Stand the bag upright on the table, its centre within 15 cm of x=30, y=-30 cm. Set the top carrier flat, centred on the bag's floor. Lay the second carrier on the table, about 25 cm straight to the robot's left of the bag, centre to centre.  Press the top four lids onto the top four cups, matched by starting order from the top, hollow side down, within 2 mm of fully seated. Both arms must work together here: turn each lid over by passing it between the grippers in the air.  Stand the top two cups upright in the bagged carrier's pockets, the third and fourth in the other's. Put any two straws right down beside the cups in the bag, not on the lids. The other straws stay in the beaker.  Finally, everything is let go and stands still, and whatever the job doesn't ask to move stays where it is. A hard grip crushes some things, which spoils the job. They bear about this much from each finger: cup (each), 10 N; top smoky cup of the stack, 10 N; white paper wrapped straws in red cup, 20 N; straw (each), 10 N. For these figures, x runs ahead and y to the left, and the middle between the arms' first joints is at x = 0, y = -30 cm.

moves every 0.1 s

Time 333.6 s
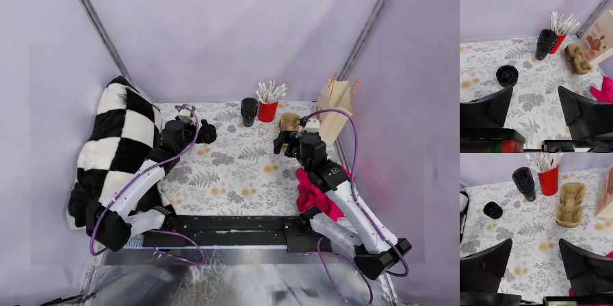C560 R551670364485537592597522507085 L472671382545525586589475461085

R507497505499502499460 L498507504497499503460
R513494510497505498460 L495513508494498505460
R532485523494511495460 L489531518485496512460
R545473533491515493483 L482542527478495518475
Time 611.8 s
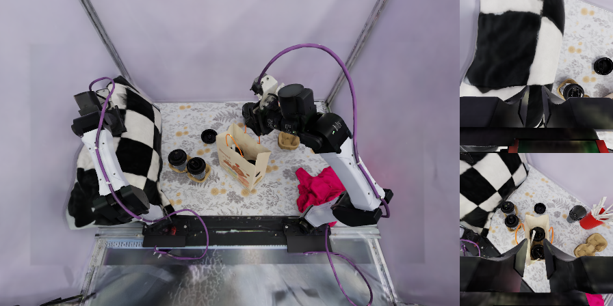C560 R514630359440543568575500566028 L388663376478570567595500531024

R535540574497527486500
R537547579496528484500
R537554576495525483500
R536558573494523483500
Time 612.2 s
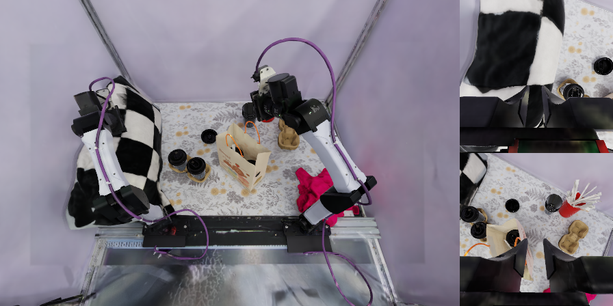C560 R524644383466553578589492545028 L388663376478570567595500531024

R535563568493521483500
R534564566493519484500
R534566564493518484500
R535566564494517485500
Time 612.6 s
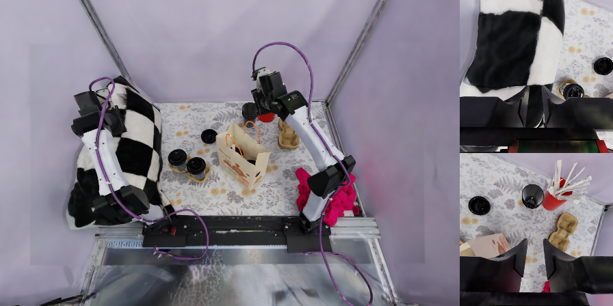C560 R532664403489563577594482529028 L388663376478570567595500531024

R536565563496516485500
R536562563498515486500
R533553557501513489500
R530544552502510491500
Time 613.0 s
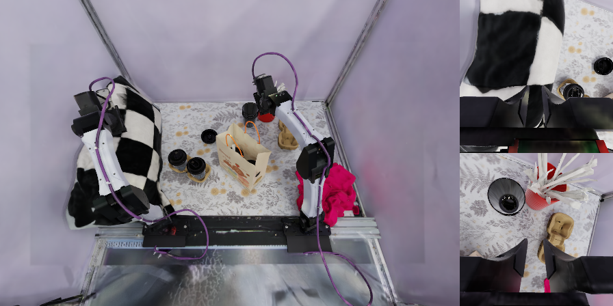C560 R541687421507569572594472518028 L388663376478570567595500531024

R523527541504507494500
R517515533505504496500
R512507525505502497500
R510505521504501498500
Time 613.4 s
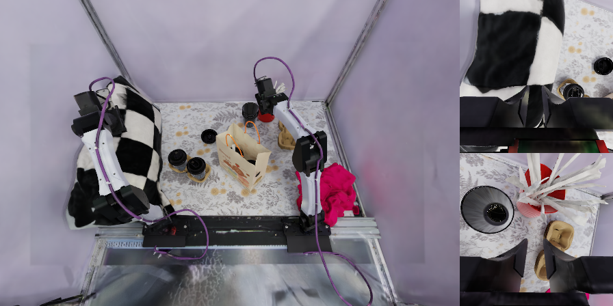C560 R545696430511568573594469515028 L388663376478570567595500531024

R509504516503501498500
R509504512502501498500
R508502507
R506499504
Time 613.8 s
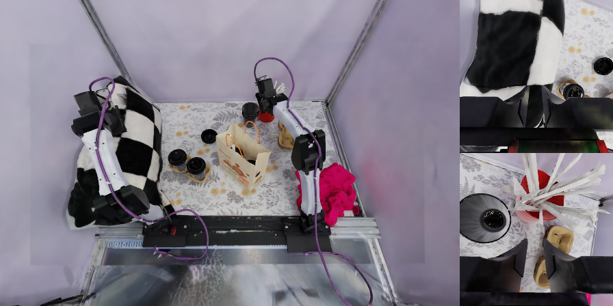C560 R546698434511566574594469513028 L388663376478570567595500531024

R506498502
R506499501
R506499500
R506499500
R506499500
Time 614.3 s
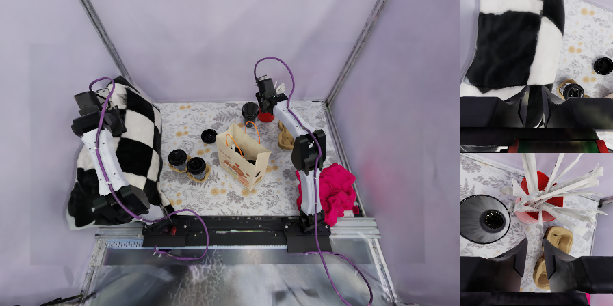C560 R546698434511565575594468514028 L388663376478570567595500531024

R505499500
R503500500
R502500499
R501502498
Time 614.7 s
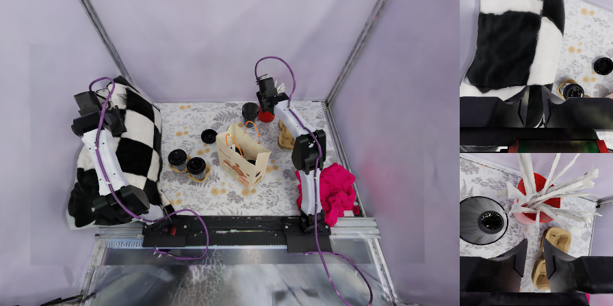C560 R547697435512565575594468513028 L388663376478570567595500531024

R501503498
R501503498
R500503498
R500503498
R500503498
R500502498
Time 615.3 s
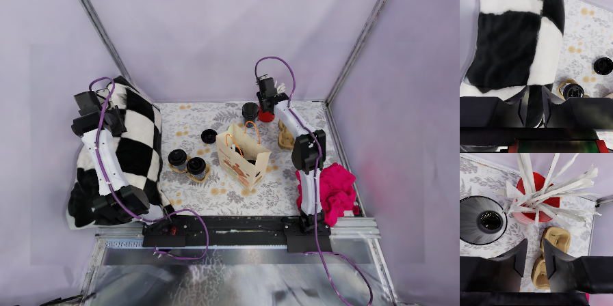C560 R547697435513565575594467513028 L388663376478570567595500531024

R500502499
R500502499
hold
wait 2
R499501501500500500495
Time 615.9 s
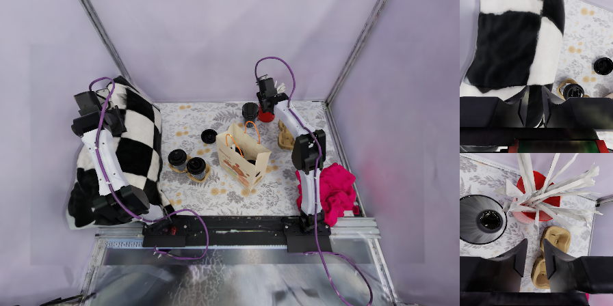C560 R547697435513565575594467513028 L388663376478570567595500531024

R500501502500500500495
R500500504
R501499507
R500495511
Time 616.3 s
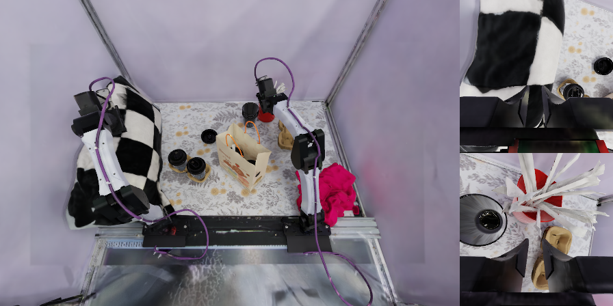C560 R547699435513566574593467513024 L388663376478570567595500531024

R500491514
R499489515
R499489515
R499491512
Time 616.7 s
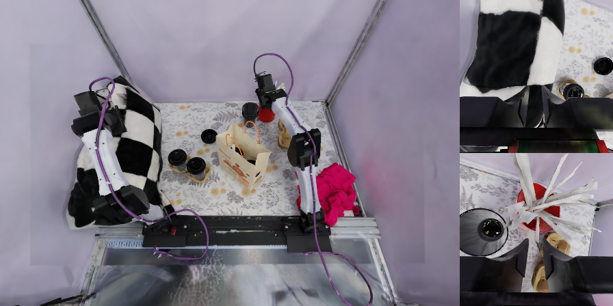C560 R546696441513565575594467512024 L388663376478570567595500531024

R500494509
R502497503
R502498500
R503498499499500500495
